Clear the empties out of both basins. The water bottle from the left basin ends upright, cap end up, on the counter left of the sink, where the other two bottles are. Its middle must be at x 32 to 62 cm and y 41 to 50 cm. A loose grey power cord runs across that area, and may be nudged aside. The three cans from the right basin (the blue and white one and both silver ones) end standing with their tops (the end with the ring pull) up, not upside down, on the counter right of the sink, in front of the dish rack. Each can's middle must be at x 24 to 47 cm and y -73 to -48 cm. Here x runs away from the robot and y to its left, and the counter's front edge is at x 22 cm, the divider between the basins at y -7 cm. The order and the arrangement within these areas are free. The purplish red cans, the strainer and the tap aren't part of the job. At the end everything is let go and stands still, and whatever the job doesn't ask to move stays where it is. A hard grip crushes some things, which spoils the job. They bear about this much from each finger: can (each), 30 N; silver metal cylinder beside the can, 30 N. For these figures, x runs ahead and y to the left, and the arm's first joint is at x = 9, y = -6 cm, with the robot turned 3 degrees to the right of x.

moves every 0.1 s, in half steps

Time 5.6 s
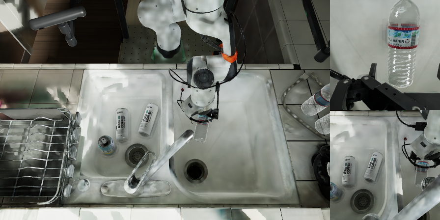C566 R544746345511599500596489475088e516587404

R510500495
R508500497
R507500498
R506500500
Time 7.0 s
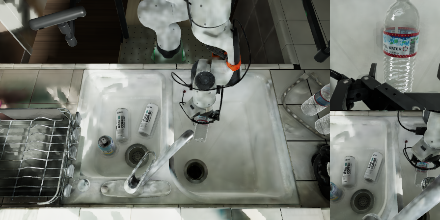C566 R548753346512599498596488475088e520592395

R510602498
R510598495
R508578494
R508560494
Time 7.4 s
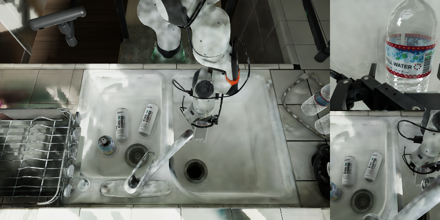C566 R549769347511599499596489475088e521604377

R507532492
R507512492
R504498493
R502490494
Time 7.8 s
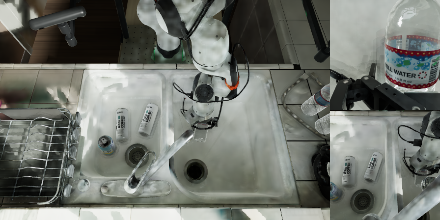C566 R550773346511599499596489474088e521608373

R500490497
R498490499
R497492497501500498468
R496492499501500498468
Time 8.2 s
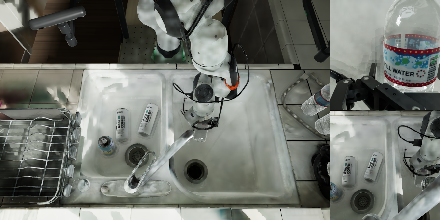C566 R550773346512599499596488474080e520608373

R497492500500498500469
R500492500500498500483
R500494503500498500494
R500496506503498500494
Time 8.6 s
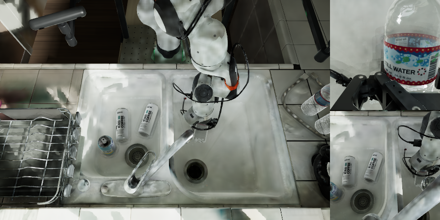C566 R550773345512599499596488474062e520608373

R502496507503498500494
R500496506
R497498503
R497500503
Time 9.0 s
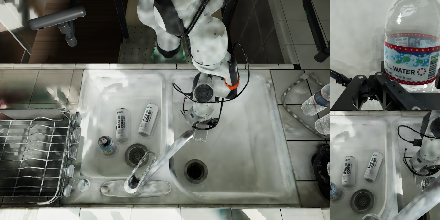C566 R550772345513599500596488474062e520607373

R497502503
R499490502
R500478500
R507452495501504498490
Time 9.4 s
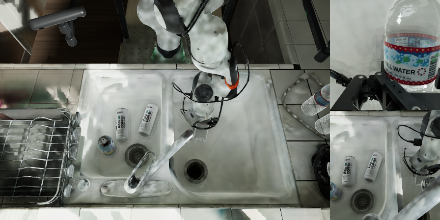C566 R550771346513599500596488475062e520605375

R515430492502508494490
R534402485508516485490
R550384480513524479490
R562376475517532472490
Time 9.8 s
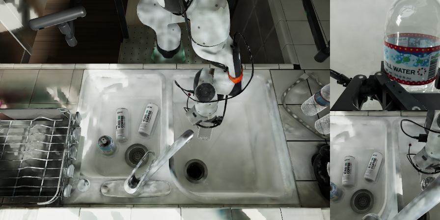C566 R555759344519598505594483470062e518597386

R570376471519536469490
R577384466519538466490
R582392460519540463490
R584398462519540460490
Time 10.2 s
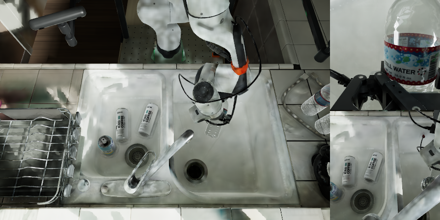C566 R565741342536593511585473454062e515589399

R582400460519542460490
R581398459519542460490
R578396459519540460490
R577396461519538460490
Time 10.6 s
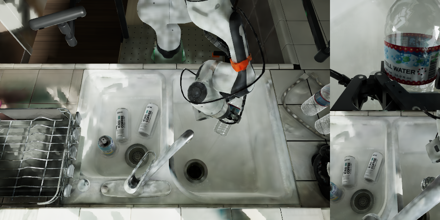C566 R574728340552585512572465440062e514586406

R571400461517538462490
R558418463515532468490
R547434464511528475490
R533458468507520482490
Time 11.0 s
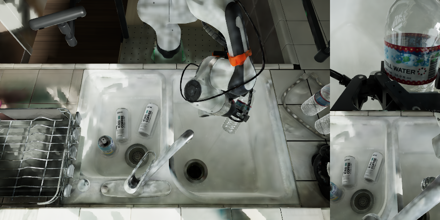C566 R582716338566575511557460428062e513585412

R523474470505516488490
R518484470504514490490
R518488470502512491490
R515488471502512491490
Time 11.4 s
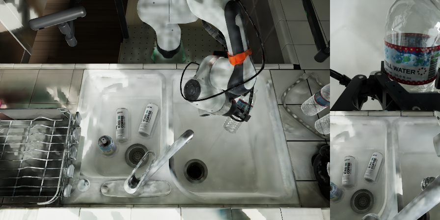C566 R582715338567574511556460427062e513585412

R515488471501512493490
R514492475502508494490
R510496482501506496490
R509502489
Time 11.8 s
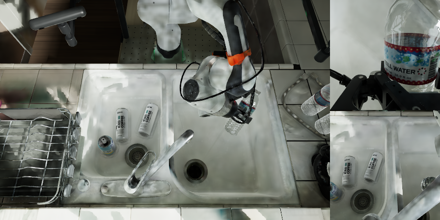C566 R584712335570572507551459424062e513585412

R507506495
R504508498
R501508498
R500506497
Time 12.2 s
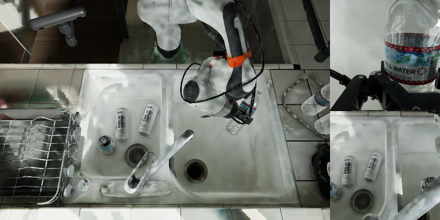C566 R584713335570571508550459424062e513585411

hold
hold
hold
hold
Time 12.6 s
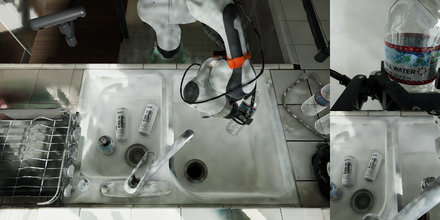C566 R585713334570571508550459423062e513585410

hold
hold
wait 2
R510482501502502494490
R521466497506508487490
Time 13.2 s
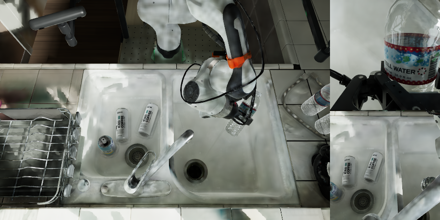C566 R585713334571570507549459423062e513585410

R540438490514516475490
R555416489520520467490
R563404486526522461490
R564398481530524460490
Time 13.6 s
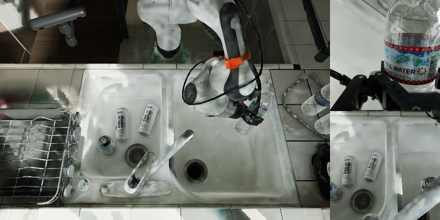C566 R594703332582558505534459415062e513585410

R564402479531522458490
R565406477534520458490
R565414474537518458490
R569422470537516458490
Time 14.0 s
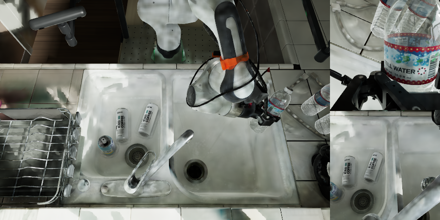C566 R604689328592538503517467407062e513585410

R571432464540514458490
R575438459541510456490
R582448458542508457490
R586454456541506459490
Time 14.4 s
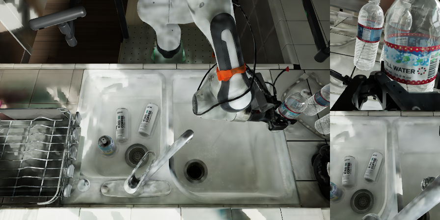C566 R614679323598517501504482402062e513587403

R567470466533502471490
R573488471530500475490
R580500472525500477490
R575504478523500480490
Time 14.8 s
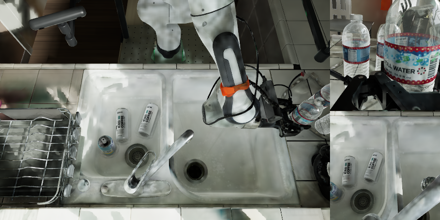C566 R623677318600506500501493400062e514591394

R567526487517498486490
R553540491514498491490
R542546491508498494490
R532538494
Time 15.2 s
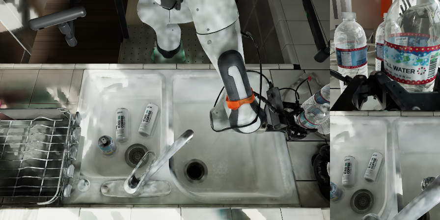C566 R632682317600500501501500400062e516597385

R527534494
R522530496
R521528497
R520526499
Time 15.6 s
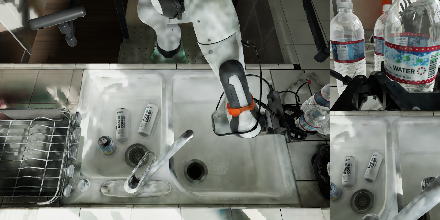C566 R634686317600499501501500400062e517600381

R520524499
R520524499
R520524499
R517524499
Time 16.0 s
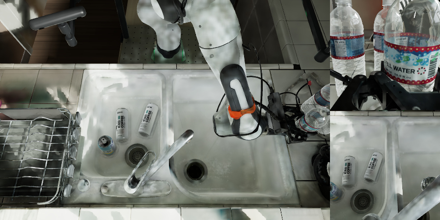C566 R635688317600499501501500400062e518601379

R514520499
R511516499
R510512498
R508510499
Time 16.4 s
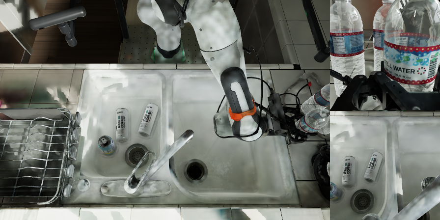C566 R636690317600499501501500400062e518603378

R507508501
R503506500
R500506500
R498506499
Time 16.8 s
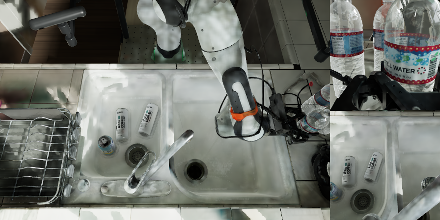C566 R637690317600499502502500400062e519603378

R497506500
R496506499
R496506499
R496506499
R496506499502500501526
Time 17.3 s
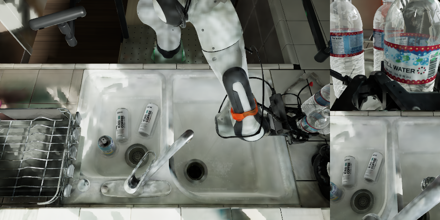C566 R638690317600499502502500400062e519603378

R496506499502500501526
R496506499502500501526
R499500502500500500517
R502492504500498500505
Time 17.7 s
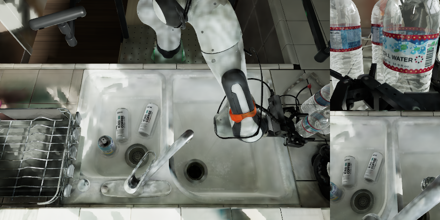C566 R637692316600500501501501400088e519603377

R503488505
R503488505
R502488504
R502490504
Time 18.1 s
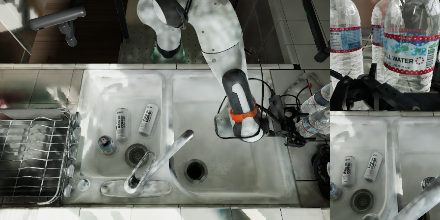C566 R637692316600500501501500400088e519604377

R500492506
R498492506
R498494506
R479490506
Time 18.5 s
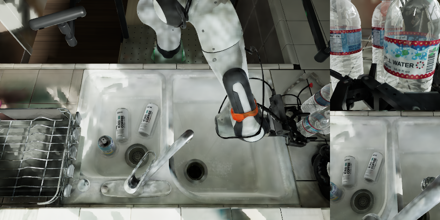C566 R638691316600500501501500400088e519603377

R462486507
R441482512499500502500
R429482518497500503500
R428484522498498506500
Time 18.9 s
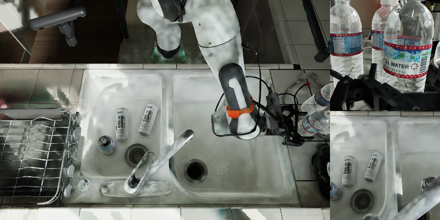C566 R634688316600500500500499400088e518601380

R434486524498496506500
R445488524498496506500
R453492523
R460496521
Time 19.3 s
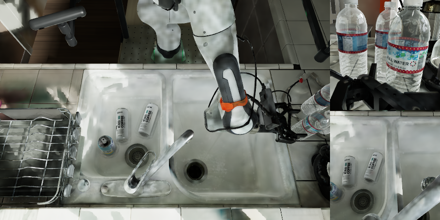C566 R626686318600503500500496400088e515596385

R464498519500496503500
R466498518
R466498515499496502500
R466496515
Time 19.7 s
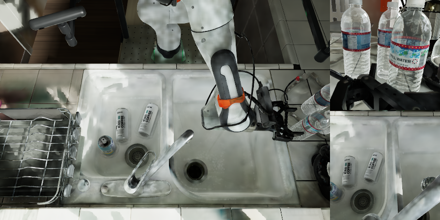C566 R624686319600504500500495400088e515595387

R470498513
R475498513
R481500513
R484500510
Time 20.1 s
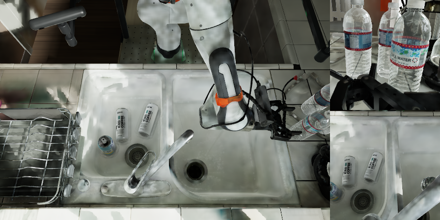C566 R622686319600504500500495400088e514594388

R484500510
R485500508
R486500507
R490500505
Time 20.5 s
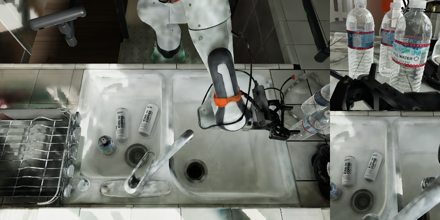C566 R620686320600504501501495400088e514594388

R496498502
hold
hold
hold
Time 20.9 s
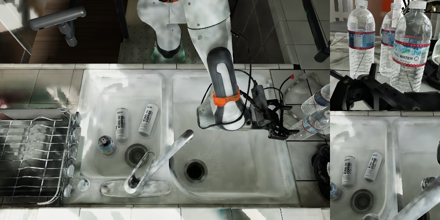C566 R620686321600504501502495400088e513594389

hold
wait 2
R478500510495500506500
R454498519491500511500
R428496528487500515500
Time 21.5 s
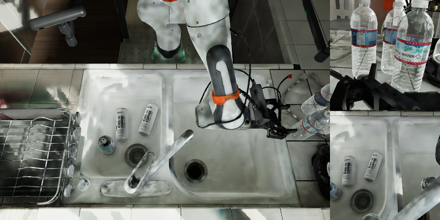C566 R618686321600506502503494400088e513593390

R410494533483500517500
R402492539480500517500
R426492533483500514500
R427494532481500513500
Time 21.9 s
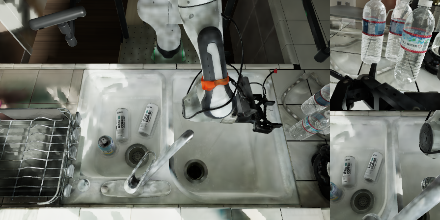C566 R604685326599515502504487401088e511588401

R426498533478498516500
R414500534476496516500
R431498525480498511500
R428496522478496513500
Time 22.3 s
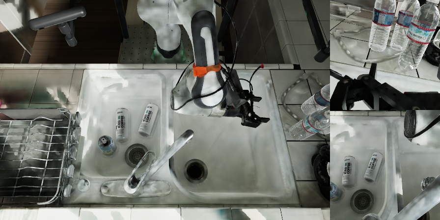C566 R593686330597524502507480402088e510585411

R422498522477494514500
R412500522474494517500
R432496515480496511500
R427496513478494513493
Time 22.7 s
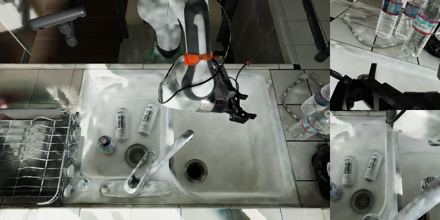C566 R582687333595532503512473404087e509583418

R424498514477492514493
R412500513476490516493
R430496508480494511500
R428496506480492511500
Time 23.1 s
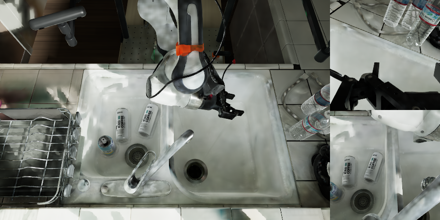C566 R571687335592540504518468407080e509583423

R424500505477490514500
R414502504476488516500
R432498502480492511500
R429498502480490511500
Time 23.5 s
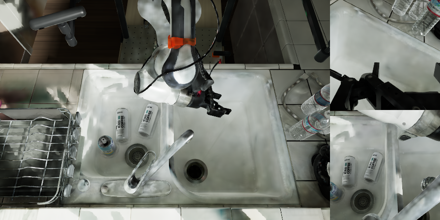C566 R558688336587549504525463411080e508582427

R424500502478488513500
R414502502476486516500
R432498496480490511500
R430496495480488511500
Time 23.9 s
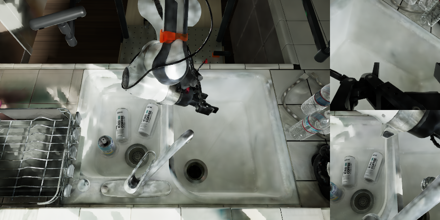C566 R546690337583556505533459415080e508582430

R426500494478486513500
R413500493476484516500
R433496489480488511500
R428498488480488511500
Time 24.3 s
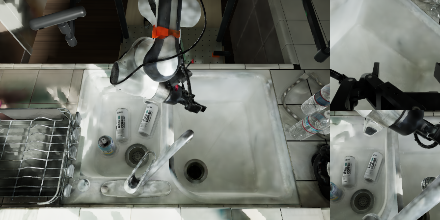C566 R534692338578563505541456420080e507582431

R424500490480486514500
R411504489477482517500
R431500485480486514500
R427504484480486514500
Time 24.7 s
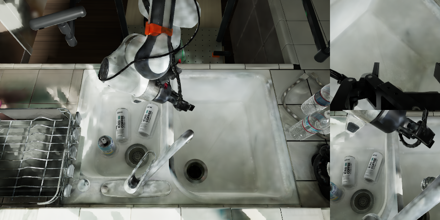C566 R523693339572569505549455425080e507582432

R421508484478484516500
R410514485476484519500
R428510482480486514500
R425514482478486516500
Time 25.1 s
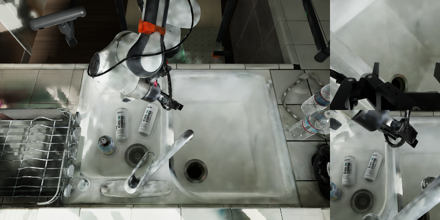C566 R513695340566575504556454431080e506582432

R419520483479484518500
R409526482476482521500
R428520482480484517500
R428526482480482517500
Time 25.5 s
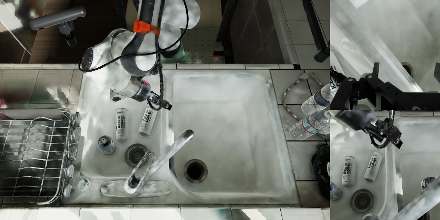C566 R500698340558581501565455439080e506582432

R422534483480480520500
R412544485480478523500
R431540485483482517500
R435552486483482517500
